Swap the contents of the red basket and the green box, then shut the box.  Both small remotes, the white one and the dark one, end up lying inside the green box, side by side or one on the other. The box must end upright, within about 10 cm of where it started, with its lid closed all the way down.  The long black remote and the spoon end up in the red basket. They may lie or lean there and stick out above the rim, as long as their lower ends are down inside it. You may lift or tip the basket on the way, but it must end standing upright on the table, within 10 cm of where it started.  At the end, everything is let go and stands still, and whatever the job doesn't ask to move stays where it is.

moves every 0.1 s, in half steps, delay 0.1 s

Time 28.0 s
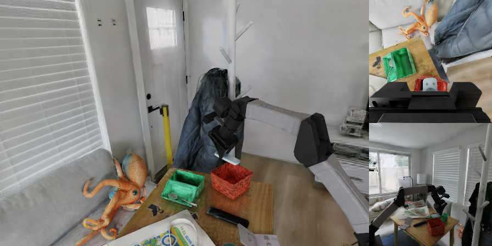C521 R528622450463585537570499572036

R330460474527454542490
R318444481533452546490
R338472500531460542490
R359502519528470538490
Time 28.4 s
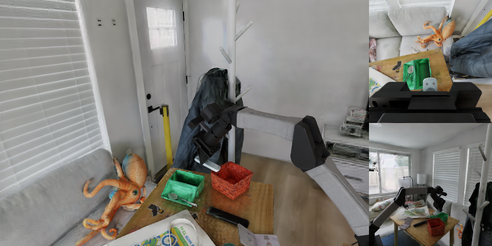C521 R506623444444576533553502585036

R396514532522484531490
R420516537518492525490
R452518531511498513490
R469514522506498504490
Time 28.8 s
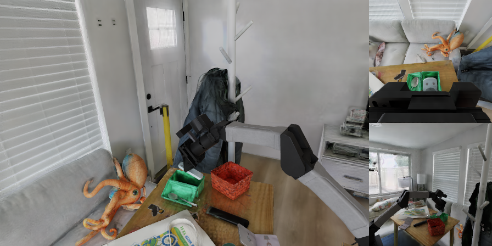C521 R491632445433567532544502590036

R479486517506500504490
R487464513508500505490
R498456504506500504490
R502458502504502504490
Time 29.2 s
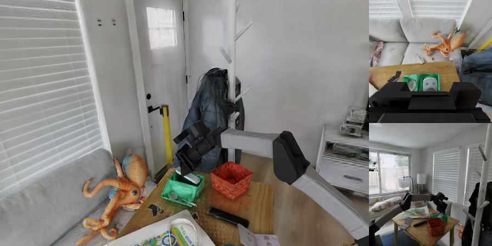C521 R489638448433567532544501590036

R502456502504502504490
R502456502504502504490
R502458502
R500460502504502504490
